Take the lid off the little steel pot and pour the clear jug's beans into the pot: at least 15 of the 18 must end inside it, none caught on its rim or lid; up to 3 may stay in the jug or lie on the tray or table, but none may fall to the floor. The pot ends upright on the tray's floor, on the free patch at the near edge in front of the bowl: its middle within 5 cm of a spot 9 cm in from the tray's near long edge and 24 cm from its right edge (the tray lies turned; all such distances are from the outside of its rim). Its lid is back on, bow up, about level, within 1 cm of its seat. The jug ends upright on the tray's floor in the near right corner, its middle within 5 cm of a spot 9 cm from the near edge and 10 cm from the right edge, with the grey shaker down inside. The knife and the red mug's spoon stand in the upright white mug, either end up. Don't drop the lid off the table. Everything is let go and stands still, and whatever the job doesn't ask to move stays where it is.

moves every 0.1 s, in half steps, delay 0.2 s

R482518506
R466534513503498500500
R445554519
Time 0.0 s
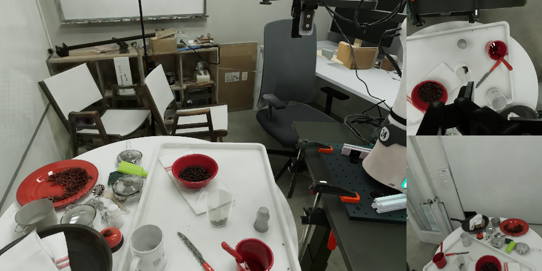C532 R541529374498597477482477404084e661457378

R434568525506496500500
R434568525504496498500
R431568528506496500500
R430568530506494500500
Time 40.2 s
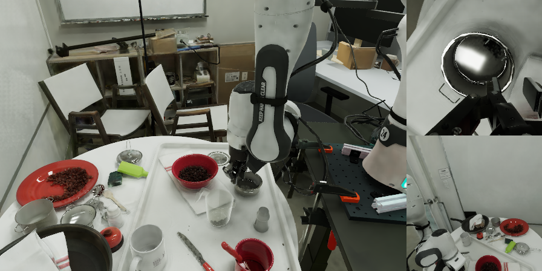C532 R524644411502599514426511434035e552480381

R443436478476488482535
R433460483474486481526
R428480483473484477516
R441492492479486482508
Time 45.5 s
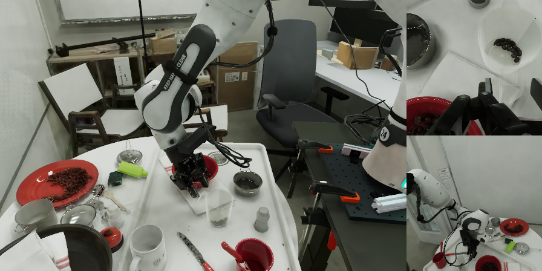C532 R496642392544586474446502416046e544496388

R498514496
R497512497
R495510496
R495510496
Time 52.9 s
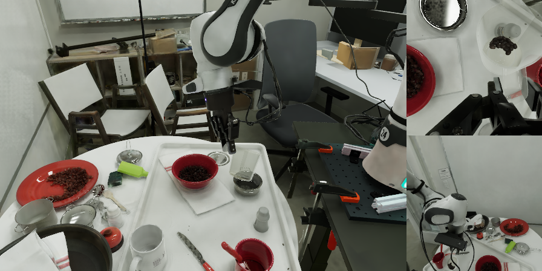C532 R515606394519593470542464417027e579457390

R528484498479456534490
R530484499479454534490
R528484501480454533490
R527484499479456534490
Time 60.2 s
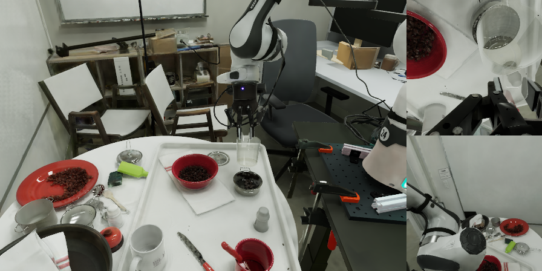C532 R530613423503589454594482471027e593462421

R508490549554528480490
R505488546552528482490
R502490544551530483490
R502490544550530485490
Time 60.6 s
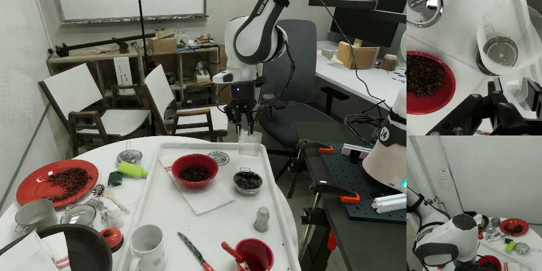C532 R531614430511596476588479457027e589459414

R499494544550530485490
R495496546549530486490
R491502545549528486490
R491510545547528485490
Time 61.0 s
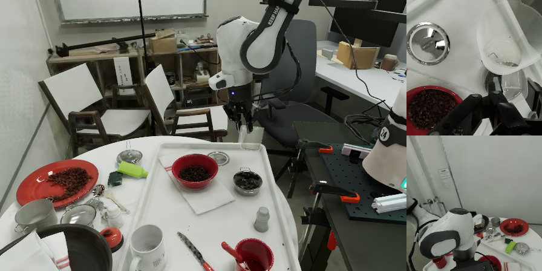C532 R532614435519598496581482444027e585458409

R491528545545528483490
R491544545544530482490
R489566541540526484490
R490584536534522487490
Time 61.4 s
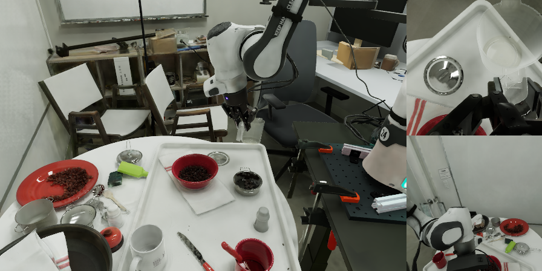C532 R531615442530594519571492430027e579461405

R490598528523516491490
R493600520515512494490
R494582516510508498490
R492568512507506501490
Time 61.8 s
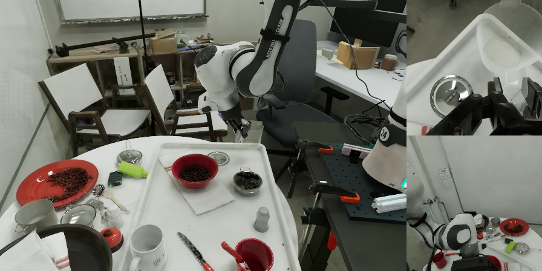C532 R531625446538588529564498423027e568469406

R489556509505504504490
R489548507503504505490
R490538505503502505490
R492534504503502505490
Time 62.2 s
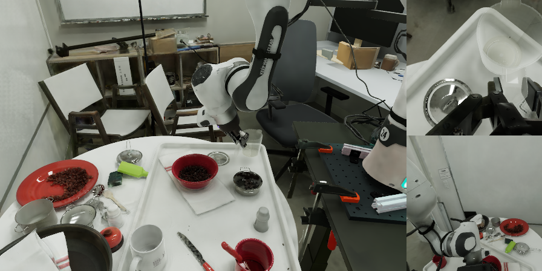C532 R531635447541586530563498422027e561477408

R492530504503502505490
R493528502503502505490
R493522502503502505490
R494524500503504505490
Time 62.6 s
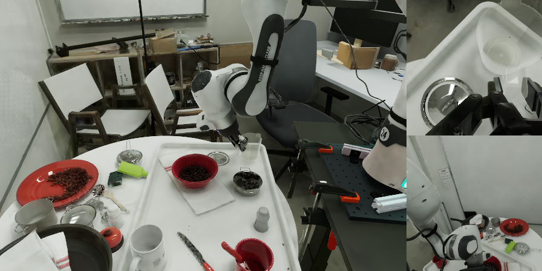C532 R531639447541586531563498422027e559481409

R494524500500504506490
R494526500500502506490
R494522500500502506490
R494516500502502507490
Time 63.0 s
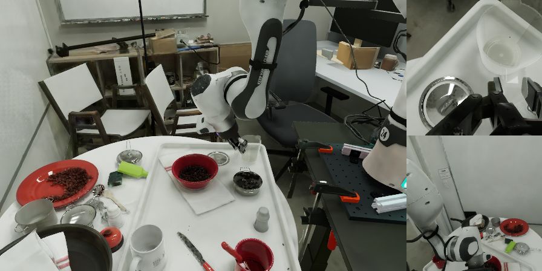C532 R531641447541586531562498422027e557483409

R494512500503502505490
R496508502503502505490
R494506500503502505490
R494506500502504504490
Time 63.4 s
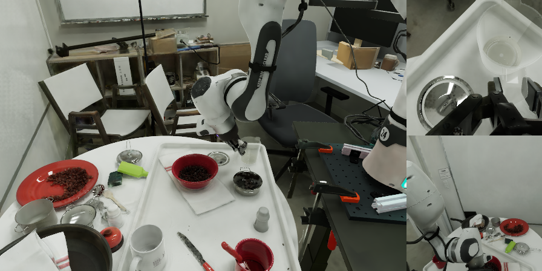C532 R531643447541586531563498422027e557484409

R497506500
R498504499
hold
hold
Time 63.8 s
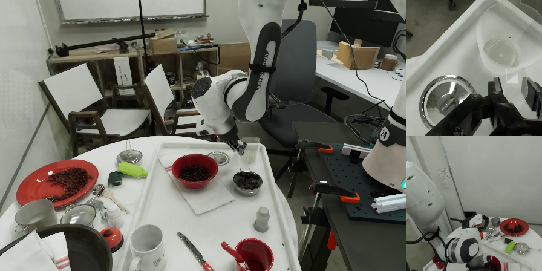C532 R530643448540586531562500422027e556484409

hold
hold
R500500500500500500524
R501500498500500500524
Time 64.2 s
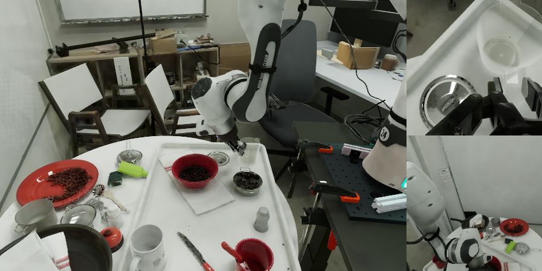C532 R530644448540586531562500421027e556484409

R501500498500500500524
R501500498499500502515
R501500498499500502506
hold
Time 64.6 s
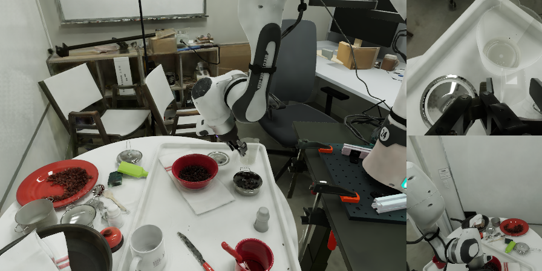C532 R530644448540586531562500421048e556484409

hold
R504500498
R504500498
R504500498
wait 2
R489476491
R479454485
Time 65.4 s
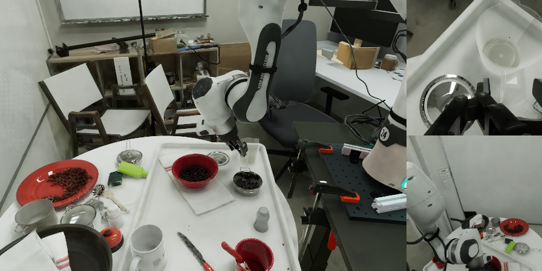C532 R530644448539587531562500421050e556484409

R468444488498510506533
R461436493495518512533
R468446507493528518530
R475460521492534522521
R481476529488538527512
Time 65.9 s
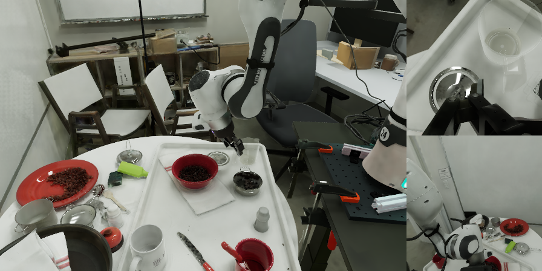C532 R526641446537588529558502418063e557482408

R481488531488540529500
R481494531487540531500
R480496527488540529500
R476498525488542529500
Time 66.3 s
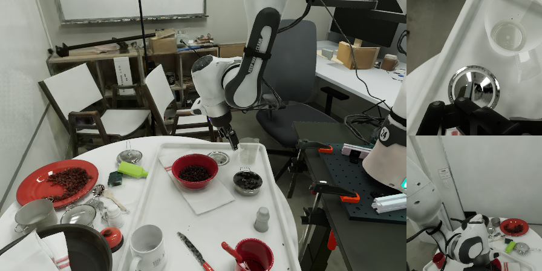C532 R521637451528594517538506408084e562479413

R475502523487542531500
R475512521488540529500
R475522521488540529500
R479534516491532523500
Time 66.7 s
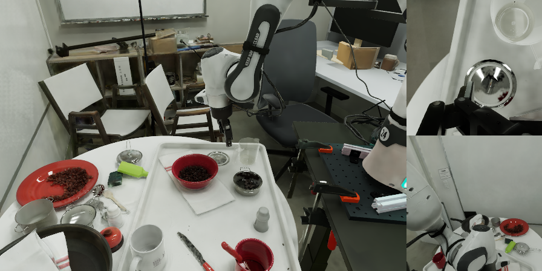C532 R518637457515599508516505401084e566480420

R481540507492524519500
R482540503494518513500
R482534500494514510500
R480524499495510506500
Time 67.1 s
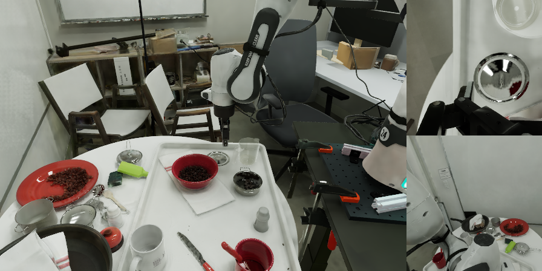C532 R517641460504600503500503400084e569482426

R480520502496506505500
R480520502
R482522500
R484524500
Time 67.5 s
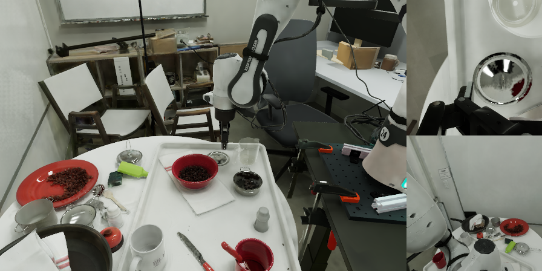C532 R516644460501600501496501400084e569485428

R484522500
R486516501
R486510501
R487506502
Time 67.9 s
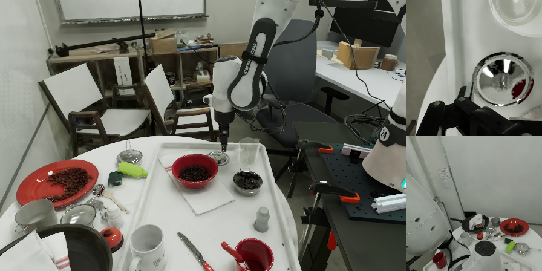C532 R516647460501600501496501400084e568487429

R487504502
R487504502
R489504501
R493504499
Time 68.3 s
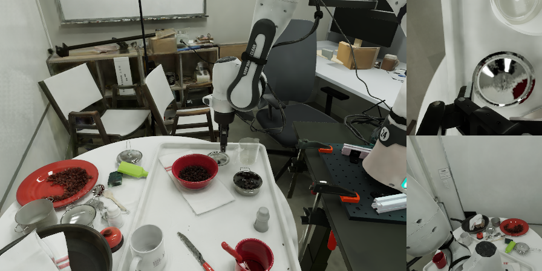C532 R515647460501600501495501400084e568488429

R497504497
hold
hold
hold
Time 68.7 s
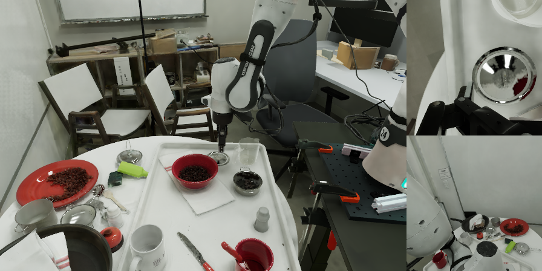C532 R514648460500600501495501400084e567489430

hold
hold
hold
hold
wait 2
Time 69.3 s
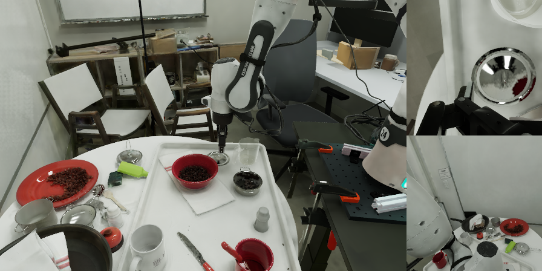C532 R514648460500600500495500400084e567489430

hold
R492512501500500500460
R484524500500500500460
R480532502500500500460
R482540500500500500460
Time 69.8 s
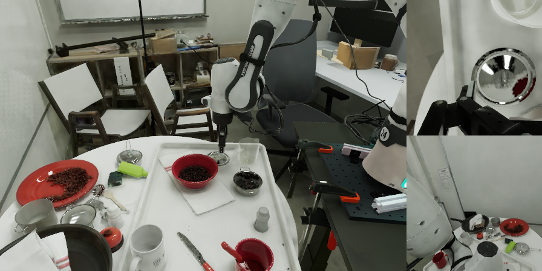C532 R514648460500600500495500400075e567489430

R484540500500500500466
R487538500502500501475
R489532501502500501485
R490528502503500500495
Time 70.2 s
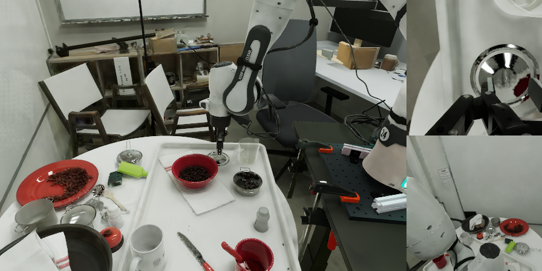C532 R512652460500600499495499400036e566493431

R492526504
R493528505
R495526506
R496520507
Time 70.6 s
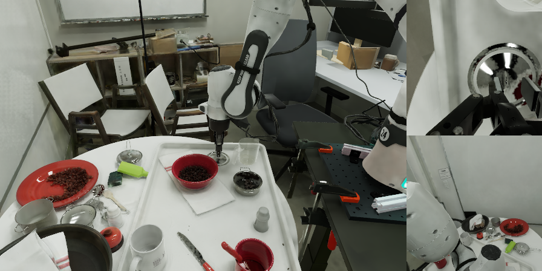C532 R511655460501600499495499400026e565495432

R496516507
R498512506
R498510506
R498508506
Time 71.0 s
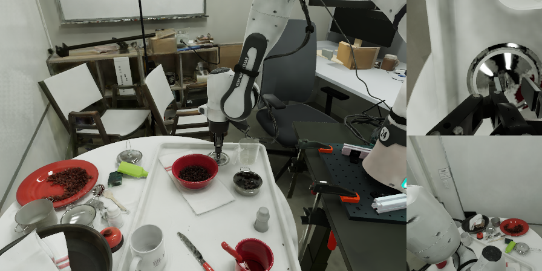C532 R511657460501600499495499400026e564497432

R496508505
R497506503
R499504502
hold
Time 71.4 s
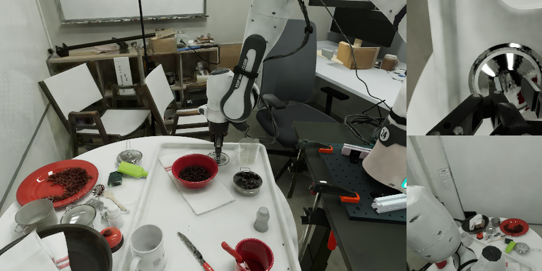C532 R511658460501600500495500400026e563498431

hold
hold
hold
hold
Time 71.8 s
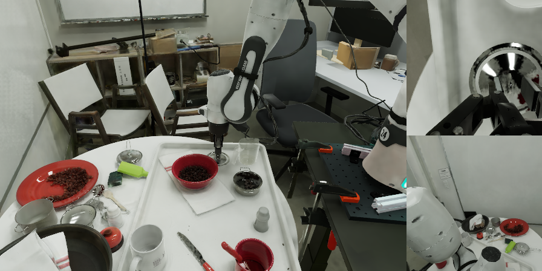C532 R511658460501600501495501400026e563498431

R500498500499500502474
R500498500499500502474
R500498500499500502478
R501498498499500502488
hold
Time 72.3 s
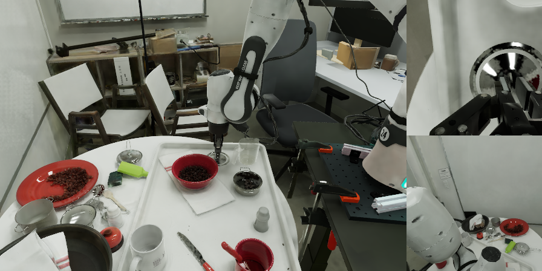C532 R511658461500600501495501400008e563498431

hold
R503500497
R503502497
R503502497
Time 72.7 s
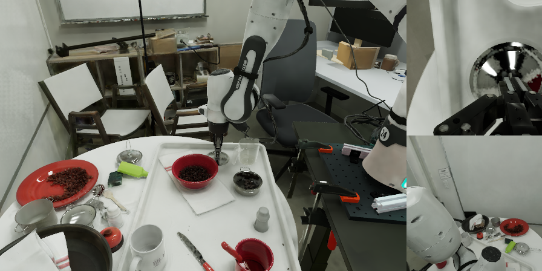C532 R511658461500600501495501400003e563498431

R504502495
R504502495
R504478495
R504454495
R504418495
R503384497
R507358495
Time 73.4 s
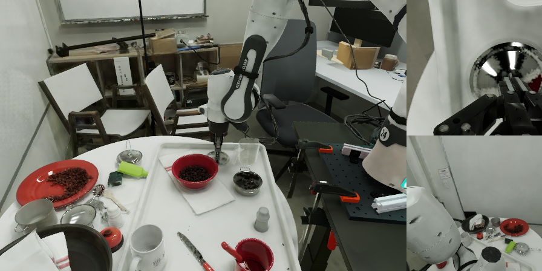C532 R510657461499600500494500400003e564497431

R515346492
R526346475500500494498
R537352463498500493498
R550378441498502493498
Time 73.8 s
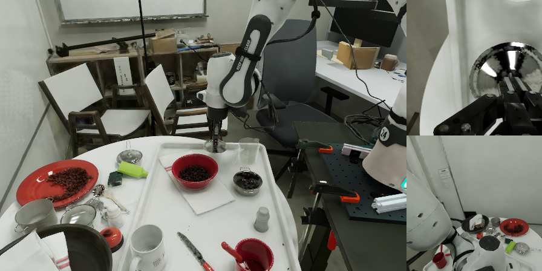C532 R508641462497600501493501400003e569486428

R559402424498504493498
R561426425500506494498
R563448420500508494498
R561460416501510496498
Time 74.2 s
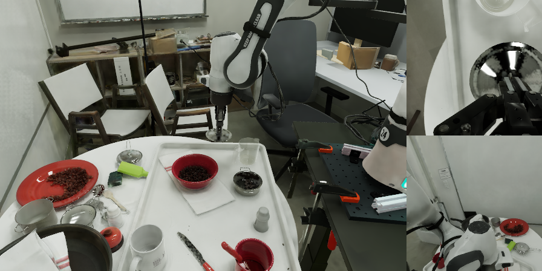C532 R512626455498600500492500400003e575472421

R558468410503512497498
R543472434504510498498
R542474436504510498498
R543474437506512500498
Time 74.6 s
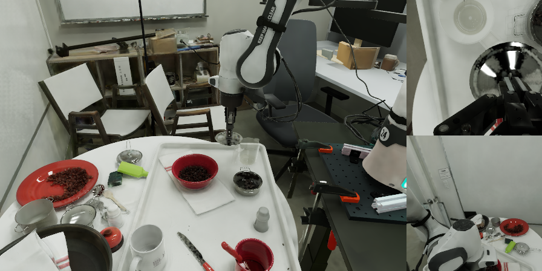C532 R520624443500600499489498401003e578466416

R551476428504512501498
R539476444504510501498
R541486443503510500498
R541496443504512498498
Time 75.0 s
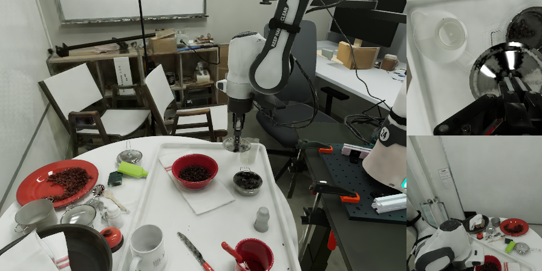C532 R526624433500600499485499401003e579463411

R538502443506512500498
R534522445504510501498
R529540451504508501498
R520560467503506500498
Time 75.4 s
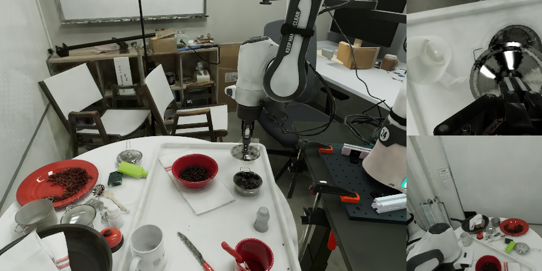C532 R532626424500600499481499402003e577462407

R511574481
R504568493
R496564502
R488554508
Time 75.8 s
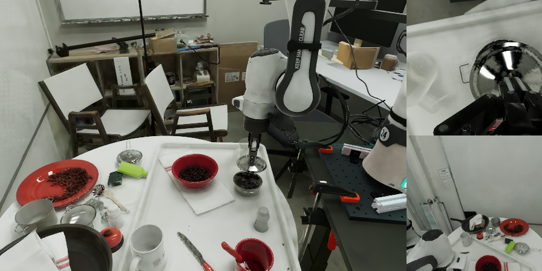C532 R536633417500600499479499402003e571466406

R484548510
R484534510
R485530508
R486524507
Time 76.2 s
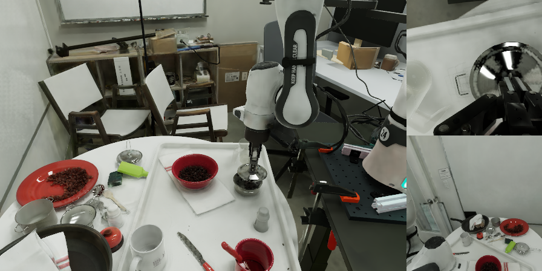C532 R537641417500600499478499402003e564473408

R486524507
R488524508
R488524508
R488522508
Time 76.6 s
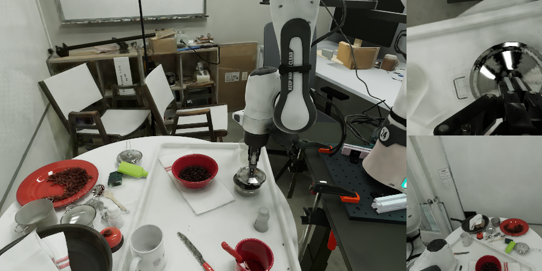C532 R537644417500600499478499402003e562477408

R488516508
R488512508
R488506508
R489504507
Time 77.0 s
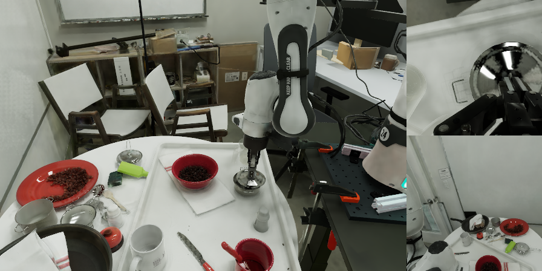C532 R537647417500600499478499403003e560479409

R491502508
R491502508
R490502505
R495502503
